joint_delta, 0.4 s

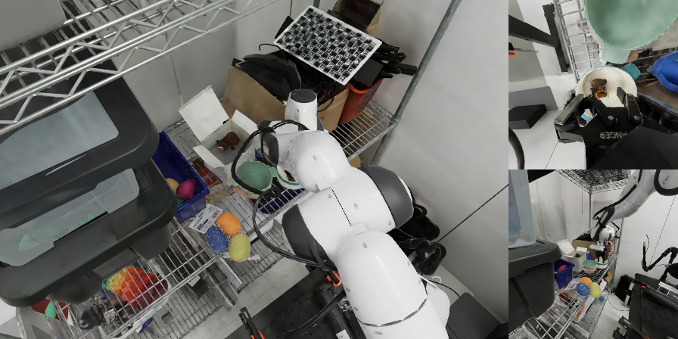R joints -1 59 -25 -82 28 132 59, 653 -253 44, -4 0 -100, 100 -9 -4, 54. Camera 181 236 1098, 44 -30 -85, -56 -83 1

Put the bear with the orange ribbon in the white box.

R516476489466500502500500
